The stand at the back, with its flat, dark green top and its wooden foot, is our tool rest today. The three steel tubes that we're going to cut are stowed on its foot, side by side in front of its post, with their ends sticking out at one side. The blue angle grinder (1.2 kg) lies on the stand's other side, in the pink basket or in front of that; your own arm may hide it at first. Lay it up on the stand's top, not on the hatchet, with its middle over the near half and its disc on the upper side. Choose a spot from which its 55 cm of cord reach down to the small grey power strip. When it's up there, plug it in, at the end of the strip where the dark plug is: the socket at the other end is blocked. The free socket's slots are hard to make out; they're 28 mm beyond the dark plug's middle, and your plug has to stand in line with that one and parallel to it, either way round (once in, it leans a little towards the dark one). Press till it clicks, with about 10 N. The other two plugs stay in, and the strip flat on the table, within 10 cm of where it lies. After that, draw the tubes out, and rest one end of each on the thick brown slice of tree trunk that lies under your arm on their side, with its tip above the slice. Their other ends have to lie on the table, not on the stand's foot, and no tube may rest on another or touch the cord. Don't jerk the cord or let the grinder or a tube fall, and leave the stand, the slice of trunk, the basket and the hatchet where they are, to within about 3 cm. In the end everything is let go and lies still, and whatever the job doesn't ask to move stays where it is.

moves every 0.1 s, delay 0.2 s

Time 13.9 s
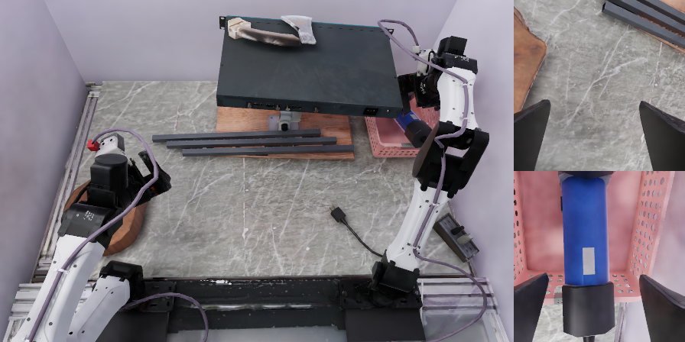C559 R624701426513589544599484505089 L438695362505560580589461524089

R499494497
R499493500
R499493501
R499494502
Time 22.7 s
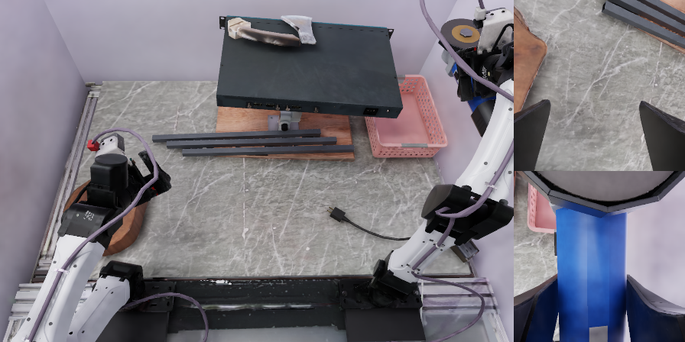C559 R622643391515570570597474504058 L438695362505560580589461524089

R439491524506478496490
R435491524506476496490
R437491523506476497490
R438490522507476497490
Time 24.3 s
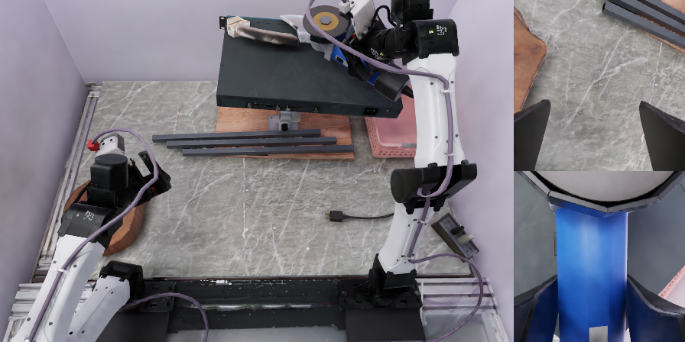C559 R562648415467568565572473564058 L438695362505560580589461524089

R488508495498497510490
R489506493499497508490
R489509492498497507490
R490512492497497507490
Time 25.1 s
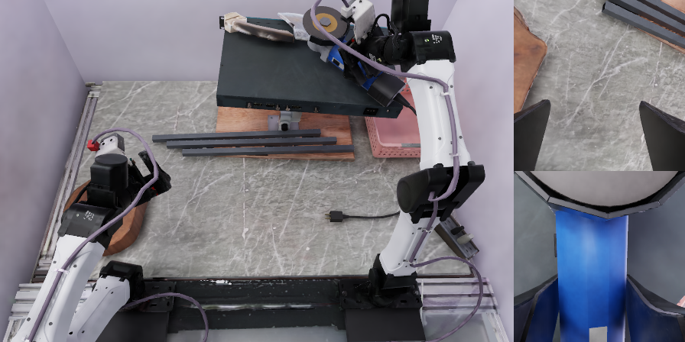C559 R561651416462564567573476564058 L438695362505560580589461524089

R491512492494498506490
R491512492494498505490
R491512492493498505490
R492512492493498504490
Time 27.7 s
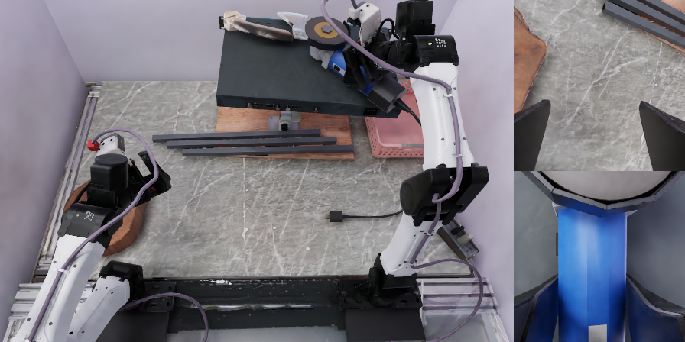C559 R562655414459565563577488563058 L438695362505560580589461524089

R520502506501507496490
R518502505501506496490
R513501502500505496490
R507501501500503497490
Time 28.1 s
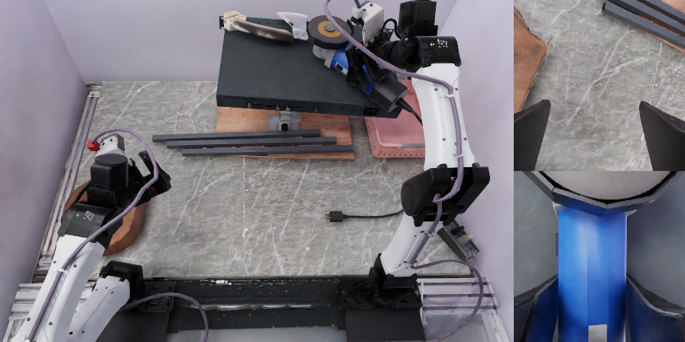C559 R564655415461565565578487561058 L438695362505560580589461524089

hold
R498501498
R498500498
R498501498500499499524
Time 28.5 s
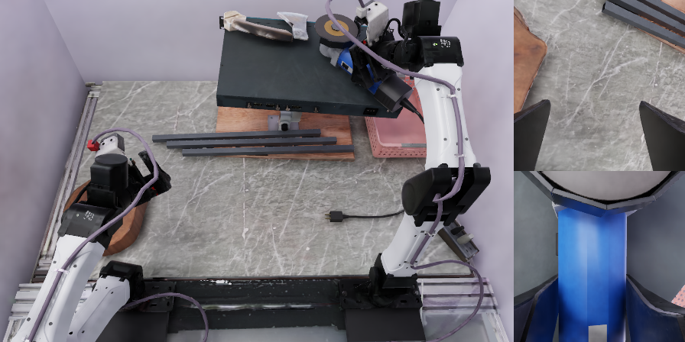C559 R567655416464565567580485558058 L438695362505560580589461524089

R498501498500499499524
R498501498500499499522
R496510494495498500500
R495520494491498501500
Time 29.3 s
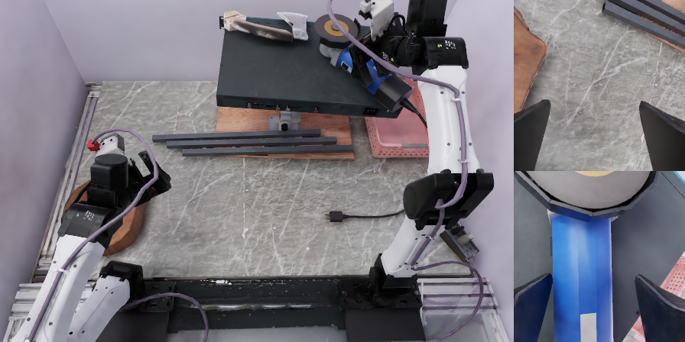C559 R569650416467561572581479555081 L438695362505560580589461524089

R501499491498498503500
R505484484503498504500
R511469476507498506500
R516456468511498507500
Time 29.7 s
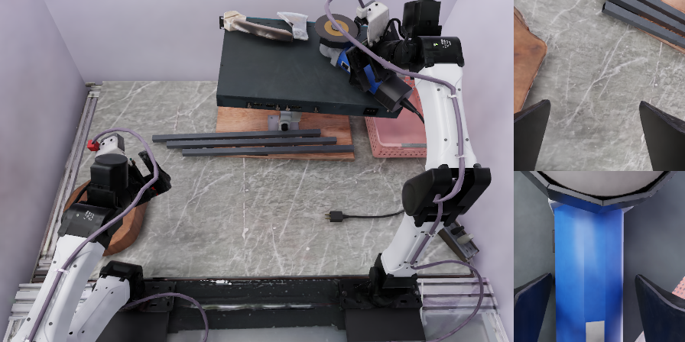C559 R568655415465566567580485558081 L438695362505560580589461524089

R519445463514498508500
R516442461515496508500
R509456461511496507500
R503471461508496505500
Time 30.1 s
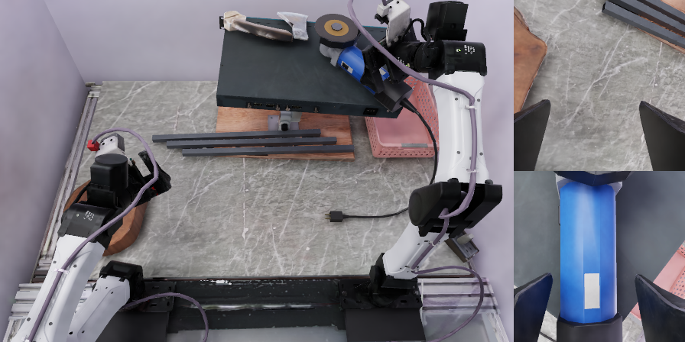C559 R573646408461559571581485556081 L438695362505560580589461524089

R497483449505496503500
R494490436503497502500
R494494427503498501500
R493495424503497500500
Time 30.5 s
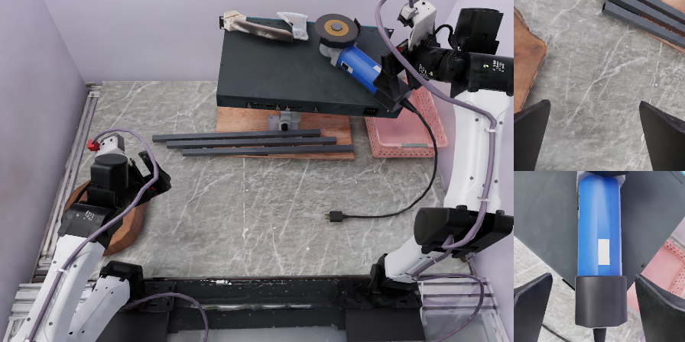C559 R575639393456553573581487558081 L438695362505560580589461524089

R490511435502494500500
R488526447499490500500
R484552463496484501500
R482567473495479501500
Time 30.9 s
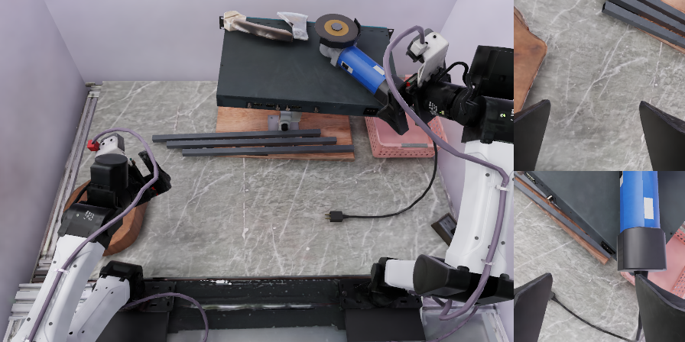C559 R572640371454551573578485560081 L438695362505560580589461524089

R479576477496475502500
R477575479499473502500
R476571480502471502500
R476569482504470502500
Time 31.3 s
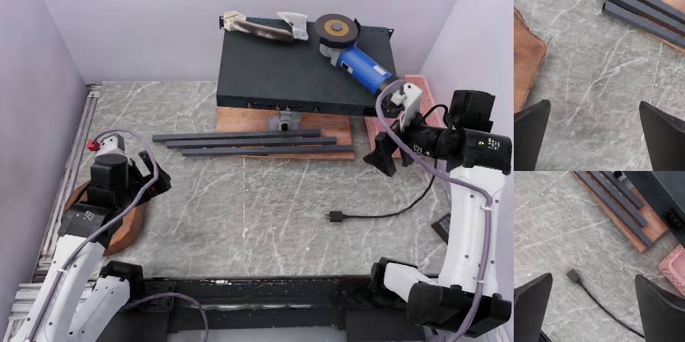C559 R567667362439558554565497576081 L438695362505560580589461524089

R479571486505470502495
R481574489505469503495
R487575496505469503487
R492575502504470504490
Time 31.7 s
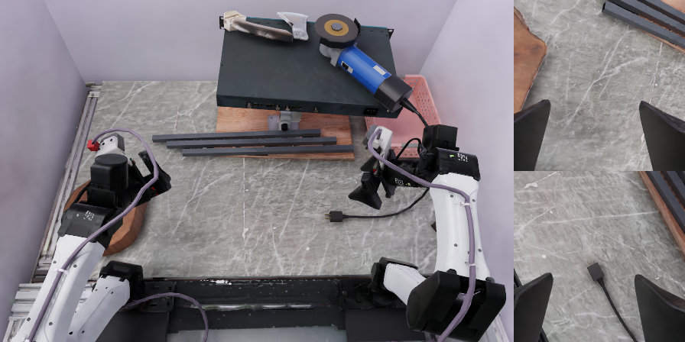C559 R561692355427559533543503590077 L438695362505560580589461524089

R497566507506473504486
R500556508508477504492
R500537508510482503491
R500525507510486503500
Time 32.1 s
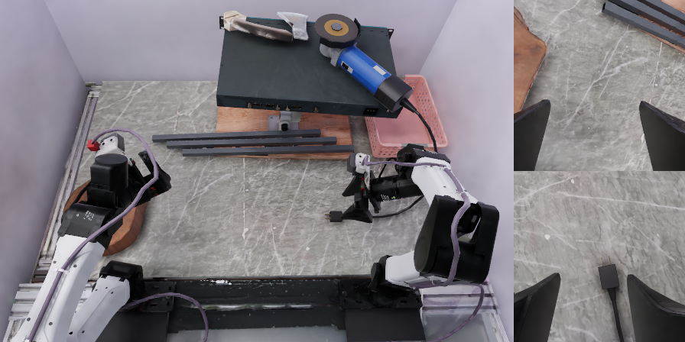C559 R560714355419558509520513597063 L438695362505560580589461524089

R500513505507492502500
R500504503506495501500
R500498503504498501500
R500497501
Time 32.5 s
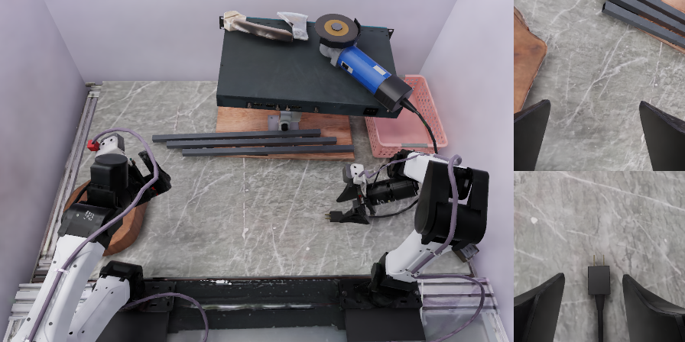C559 R559724356417556501506507600057 L438695362505560580589461524089

R499496501
R499497500
R500497500
R500497500
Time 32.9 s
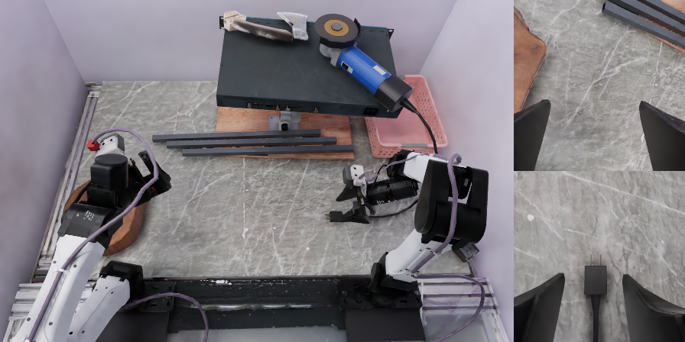C559 R559724357417556501505504600057 L438695362505560580589461524089

R499497500
R499497500
R499497500
R500497500
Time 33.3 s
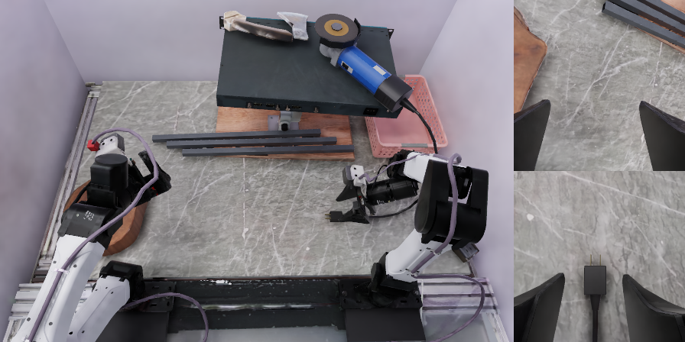C559 R559724357417556501504504600057 L438695362505560580589461524089

R500497500
R500497500
R500498501
R500498501
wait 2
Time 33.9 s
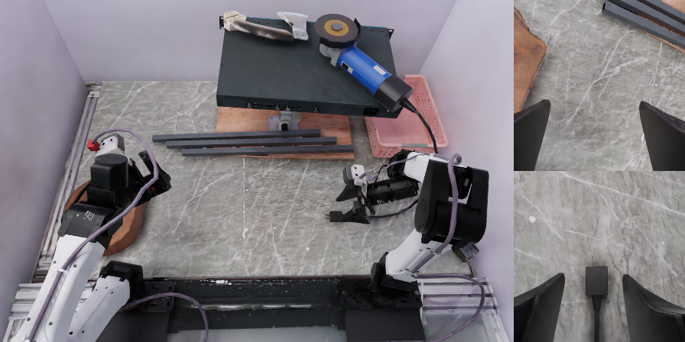C559 R559723356417555501505505600057 L438695362505560580589461524089

hold
hold
hold
R501510500500499500494
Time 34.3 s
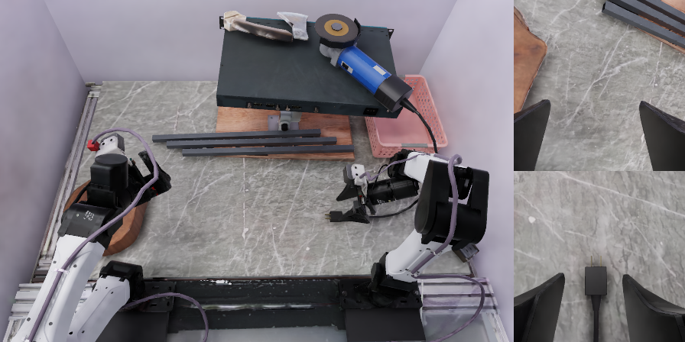C559 R559723357417555502505505600057 L438695362505560580589461524089

R502519501500499500494
R502529501500499500495
R502537501
R501536499501499499495
R500531498502499499495
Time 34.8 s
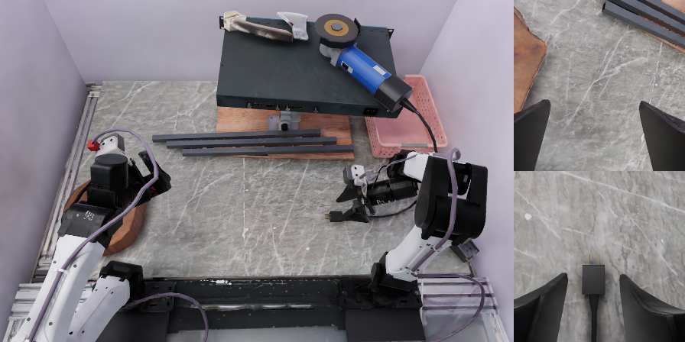C559 R560727357416555501505506600051 L438695362505560580589461524089

R500522498502499499493
R500516498
R500512496
R499510495
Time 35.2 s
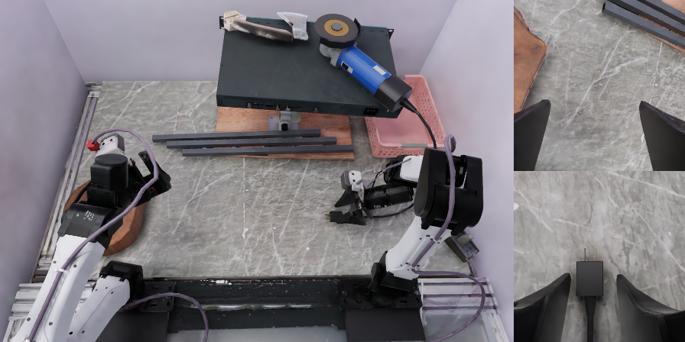C559 R560733358417555502505504600043 L438695362505560580589461524089

R499510494
R499510493
R499509494
R500506496
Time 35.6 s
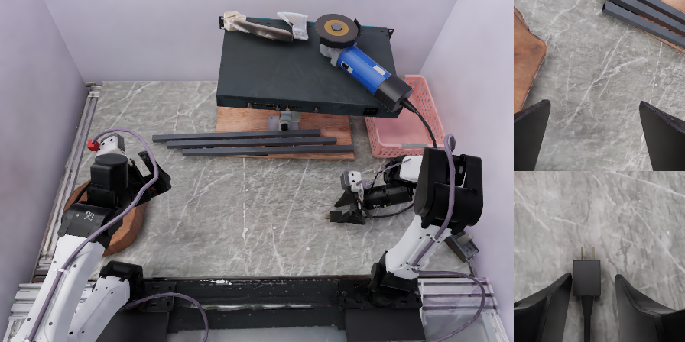C559 R560733358417555502505504600043 L438695362505560580589461524089

R501503499
hold
hold
R500500498499499499460
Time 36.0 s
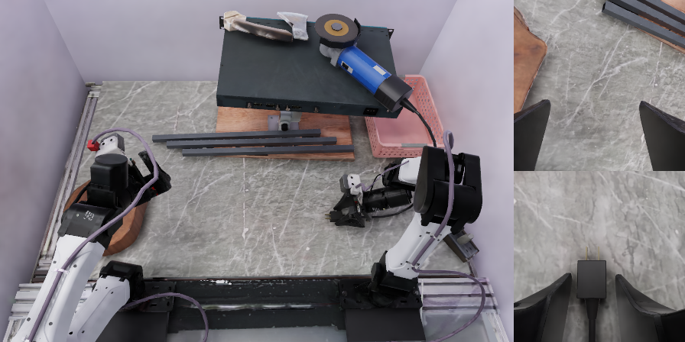C559 R560735357416555501504504600043 L438695362505560580589461524089

R500500498499499499460
R500500499499500500472
R500500499499500500476
R500500499499500500476
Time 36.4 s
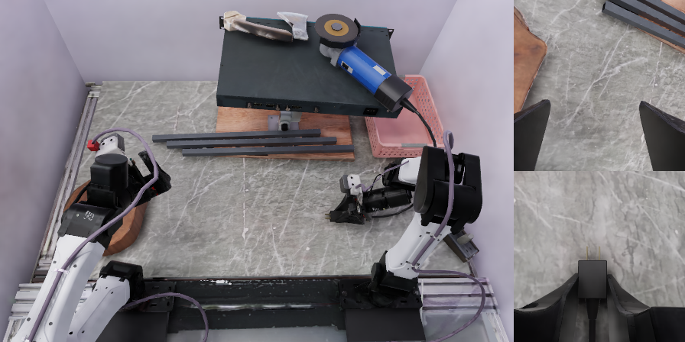C559 R560735357417555501504504600025 L438695362505560580589461524089

R500500499499500500476
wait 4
R501490499499500499490
R501480498
R508470497499505491490
R514461499500510485490
R523455497500516476490
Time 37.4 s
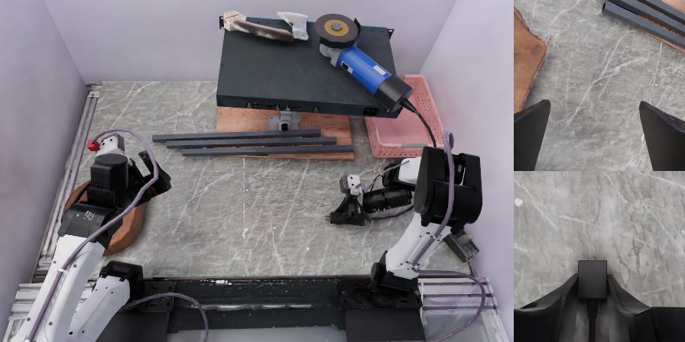C559 R560734355417556499504507600026 L438695362505560580589461524089

R529456491496520471490
R537464486491523470490
R544470485488524470490
R551478485487522473490
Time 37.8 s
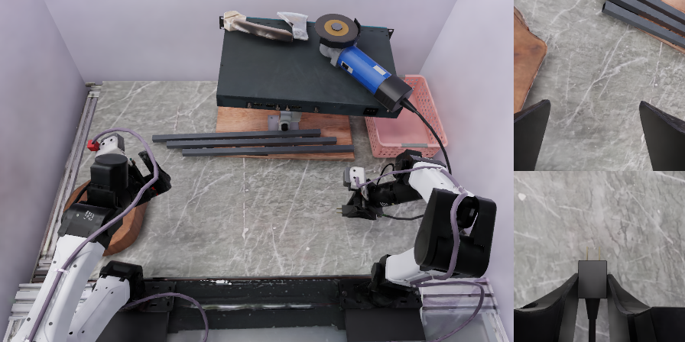C559 R566721355432572512517499599026 L438695362505560580589461524089

R556483485487521474490
R560486485489519476490
R561486485491517476490
R560486488491516476490
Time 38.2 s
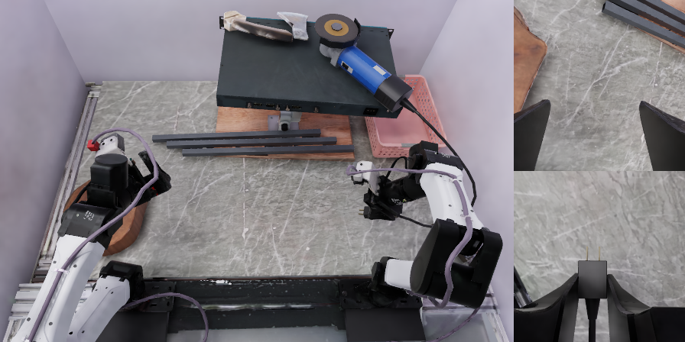C559 R581714349457589513539505592026 L438695362505560580589461524089

R560487490491515476490
R560489495489516476490
R561491498487517475490
R560493502485519474490
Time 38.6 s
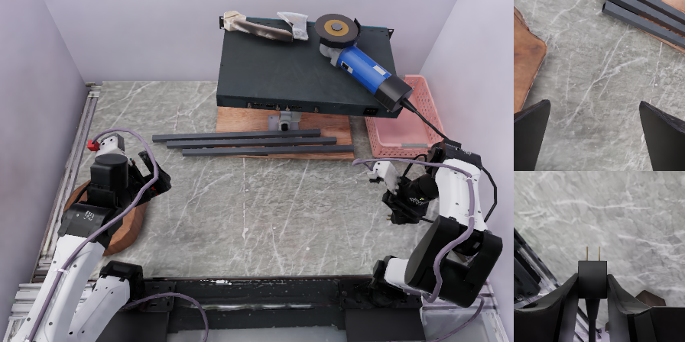C559 R596712346475596509551506586026 L438695362505560580589461524089

R560494505485520474490
R559496509484521473490
R559497511483523472490
R559497514483523471490
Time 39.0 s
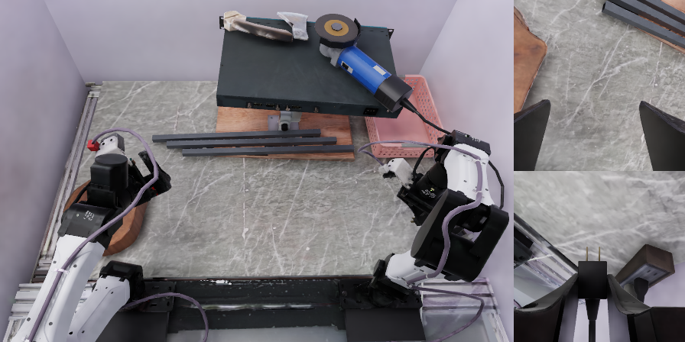C559 R610712345494600492564509576026 L438695362505560580589461524089

R558497515483523471490
R552497513486521472490
R545497510487520475490
R533501504491515480490
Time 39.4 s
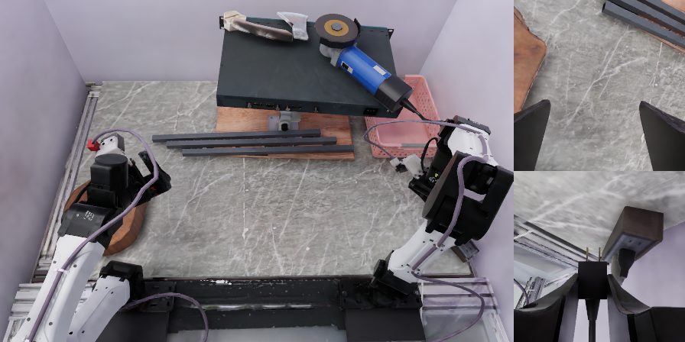C559 R626716350513594469581509559026 L438695362505560580589461524089

R524505502495511484490
R516508499498506488490
R513509502501504490490
R511507502502502492490
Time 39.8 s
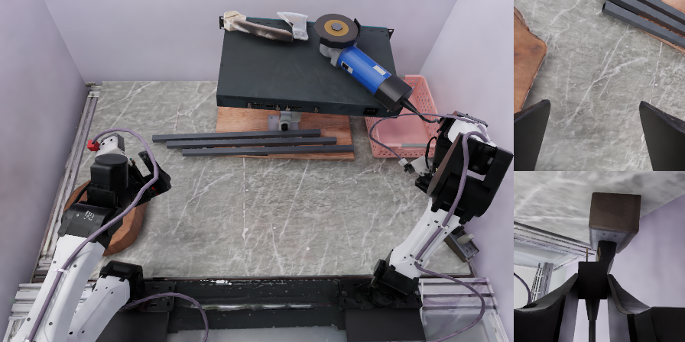C559 R632719351519589458587505549026 L438695362505560580589461524089

R509505502502502493490
R509501501502502494490
R509499502502502494490
R508499501501501494490
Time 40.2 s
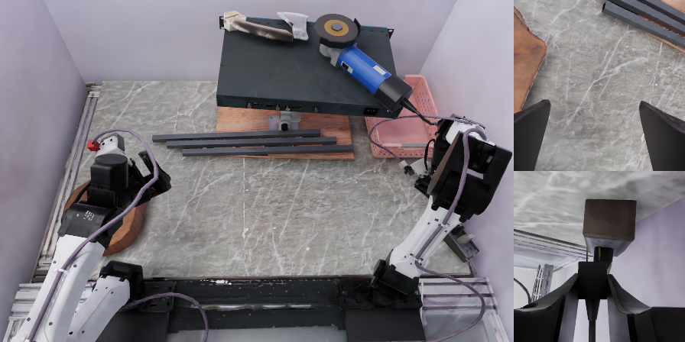C559 R633722351520588458588503548026 L438695362505560580589461524089

R508498501501501494490
R507499501501501495490
R505499500501501496490
R503499500
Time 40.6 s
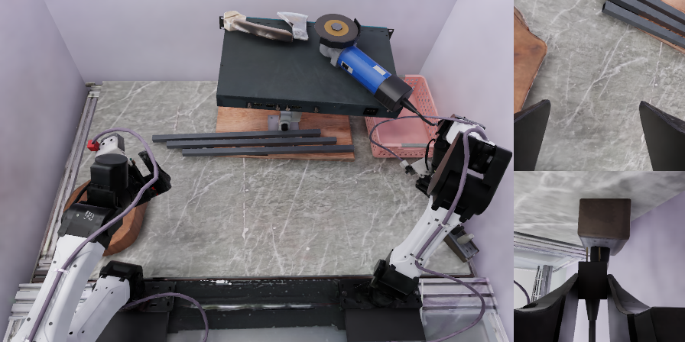C559 R634721351522588458588500548026 L438695362505560580589461524089

hold
hold
hold
hold
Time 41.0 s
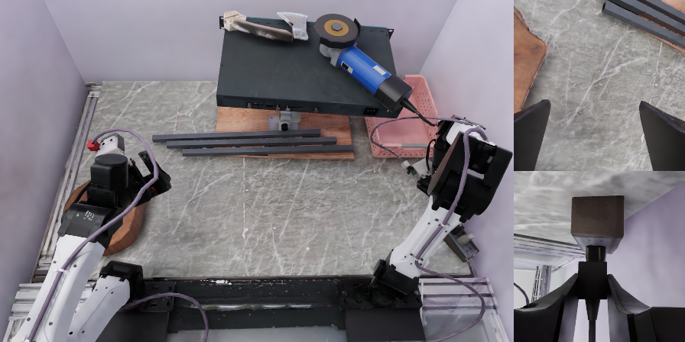C559 R635722351525587458588497547026 L438695362505560580589461524089

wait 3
R501501499
R502503499
R502505499
R502506499
R501505500
R501504500
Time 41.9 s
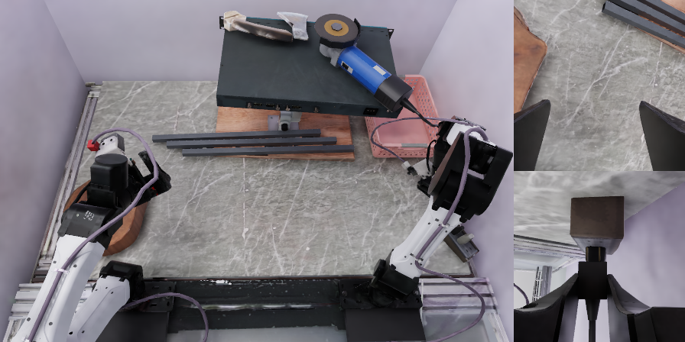C559 R636722351525587458589497546026 L438695362505560580589461524089

R501503501
R501502500
R501502500
hold
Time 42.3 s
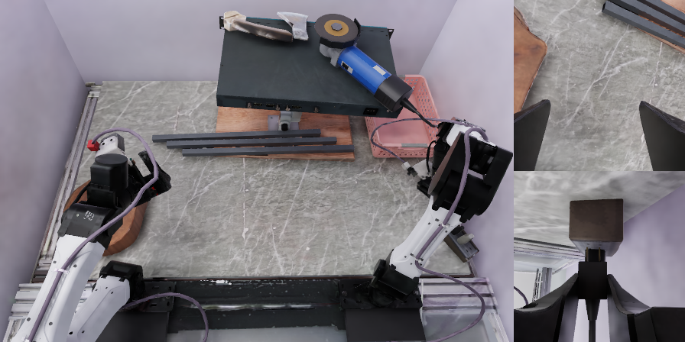C559 R636723351525588459589496546026 L438695362505560580589461524089

hold
hold
hold
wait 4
R500502500
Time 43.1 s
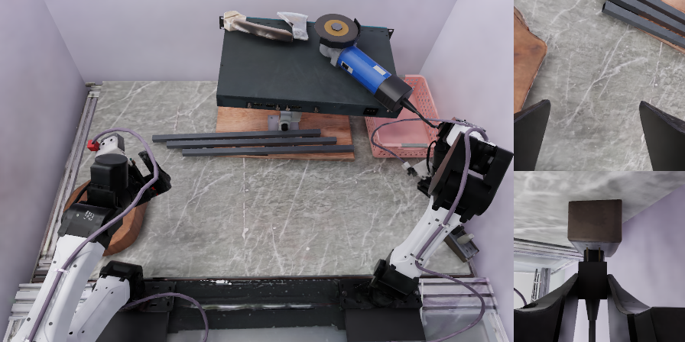C559 R636723351525588459588497547026 L438695362505560580589461524089

R500503500
R499503500
R499503500
R500502500
R500502501
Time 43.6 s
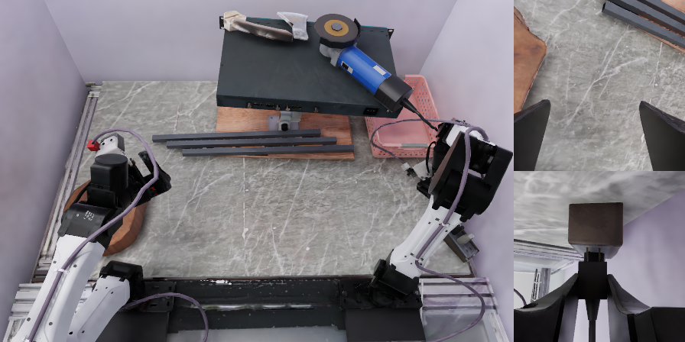C559 R636724351525588458588497547026 L438695362505560580589461524089

R500502501
R500502501
R500503501
R500503501
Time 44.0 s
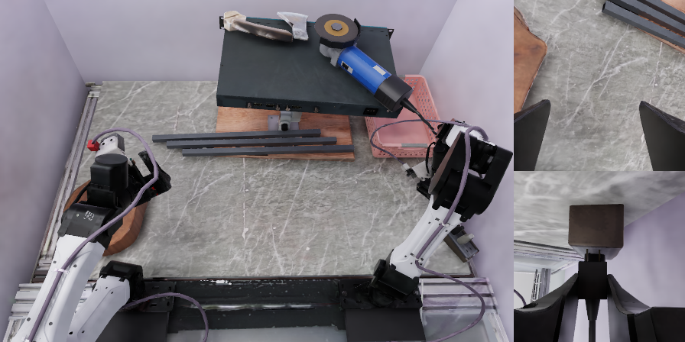C559 R636724351525588458588497547026 L438695362505560580589461524089

R500503501
R499502501
hold
hold
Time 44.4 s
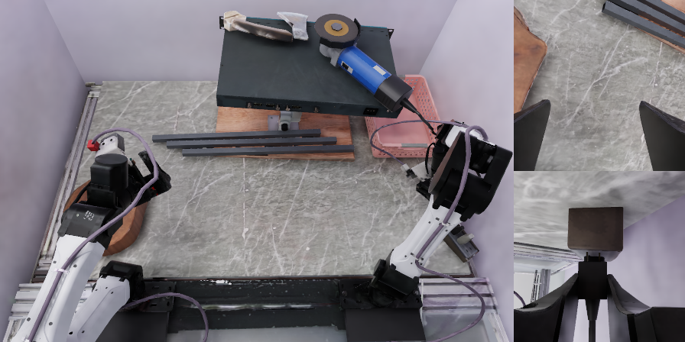C559 R636725351525587458588497547026 L438695362505560580589461524089

hold
R498504501500501501490
R497508501500501502490
R496511501500501503490
R495514501501501504490
R494517501501502505490
R493519501500502506490
R492521500500502506490
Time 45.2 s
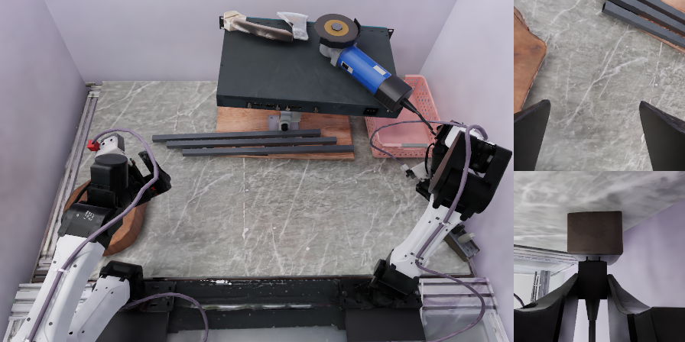C559 R636726351525588459588497547026 L438695362505560580589461524089

R491523500500502507490
R491521500500502506490
R491519500501502506490
R492519500501502506490
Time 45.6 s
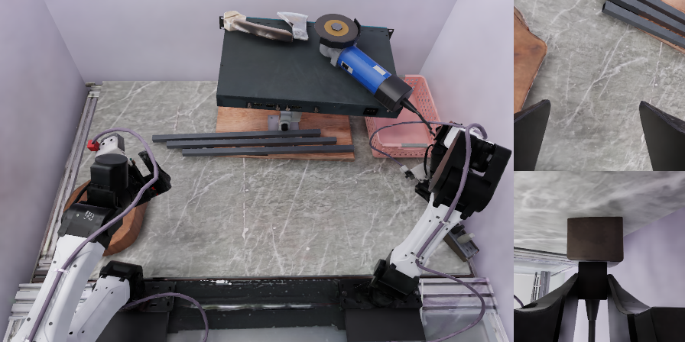C559 R636727351524587458588498547026 L438695362505560580589461524089

R492519500501502506490
R492519500501502506490
R491519500501502506490
R491519500501502506490
R492519500501502506490
R490522500501502508490
R488525500501502509490
R488525500501502509490
R488525500501502509490
R488525500501502509490
R488525500501502509490
R488525500501502509490
R488525500501502509490
R488525500501502509490
R488525500501502509490
R490521500501502507490 L503503505501506501500
R492517500501502506490 L506507510503513502500
R494512500500501504490 L510513517505523504490
R496508500500501503490 L515518523507531506490
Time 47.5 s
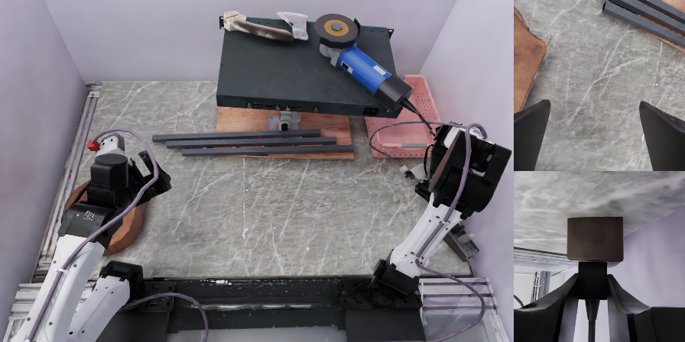C559 R636727351524587458588498547026 L438695362506559580589461522089

R498505500500501502490 L520519527508539506486
R500502500500500500490 L525516530511545506492
R500502501500500500524 L526513531514547506488
R499503501501500501524 L527511530516549506492
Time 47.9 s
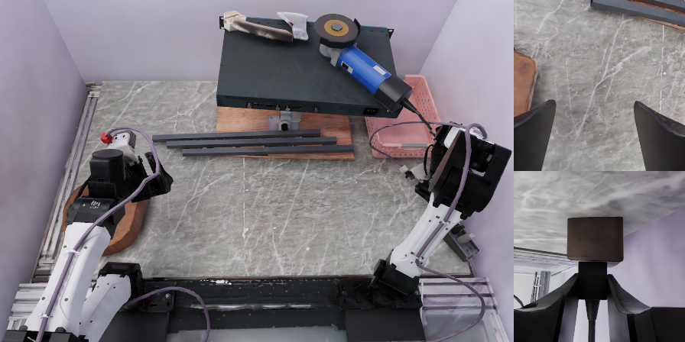C559 R636727351524587458588498547026 L441703369524561576594466497073

R499503501501500501523 L527509528517549506488
R499502501 L526508529518549505492
R497492505 L525504531519549505488
R495483509 L524498534521549504492
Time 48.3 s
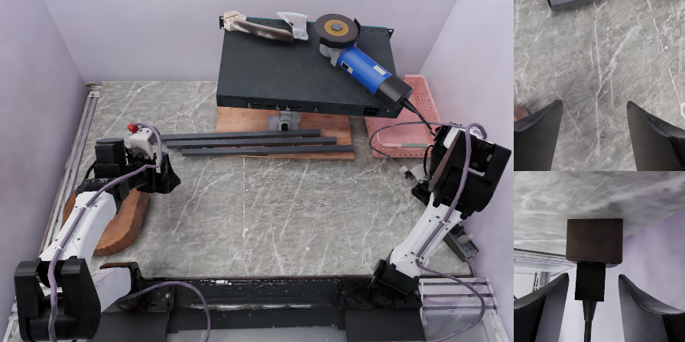C559 R636728351524587458588498547049 L448712376548561563588470463062

R492474510502498502500 L523498533521548503488
R489467512504495503500 L522501529519548503493
R482467505508487507500 L523507523515548502488
R477466500513480510500 L525511518512548502492
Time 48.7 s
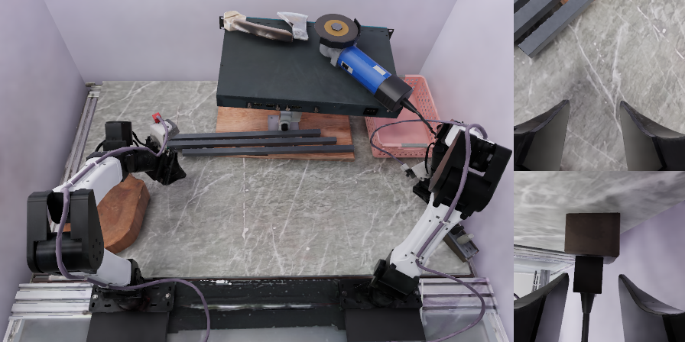C559 R636725352524588458588499547049 L455717388569558543562483423046

R471466494517474514500 L529514520509547502488
R467471491519469517500 L532515521507545502493
R457477493522471521500 L533511523504534499495
R448481495523474523500 L532507522501523497500
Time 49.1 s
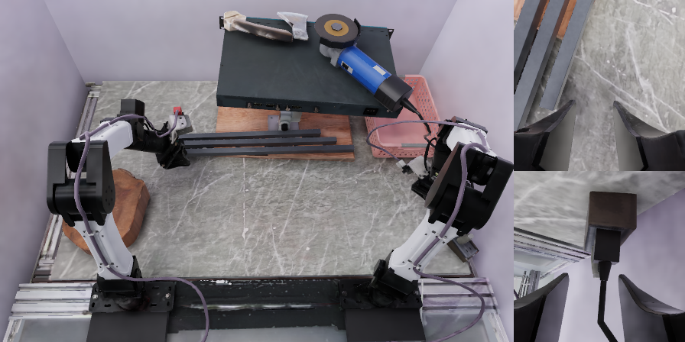C559 R630716350523593471580499560049 L460722398577560521530495405035

R433482496524483526500 L525501512498513495500
R418482494524491530500 L520496510497507495500
R409485494521502529500 L514494501496503494500
R405486494519510528500 L510493495495502494500
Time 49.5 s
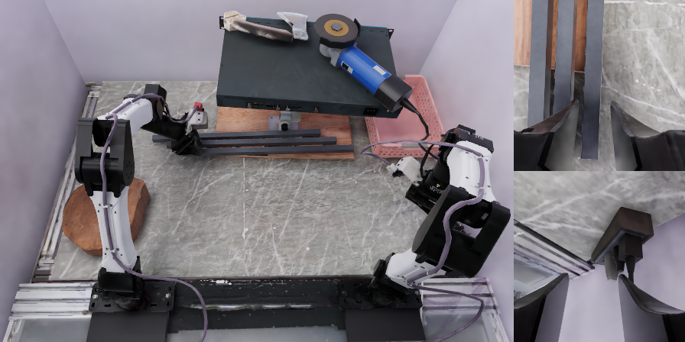C559 R615709346507600500565496576049 L469727408578562506506502400032

R413489497514518523500 L508494491495502494500
R425490497510524520500 L508494491495502494500
R443493499506524515500 L508493492495502494500
R458495502505522512500 L508493492495501494500
